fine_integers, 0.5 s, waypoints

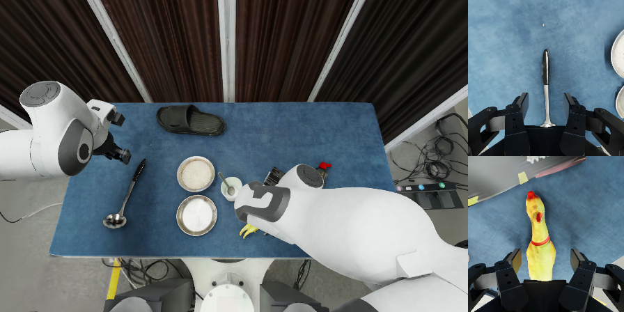R 302 -132 25, -22 26 -94, -78 -62 1, 62. L 462 311 180, 0 0 -100, -29 -96 0, 45. Camera 194 -50 893, 37 1 -93, 3 -100 0
30164,-13240,2511,-26651,12860,4767,6209,46180,31125,17978,-31052,4529,-48,4518

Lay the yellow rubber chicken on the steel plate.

30595,-12604,2479,-26604,12778,4797,6218,46153,31120,17955,-31036,4533,-57,4535
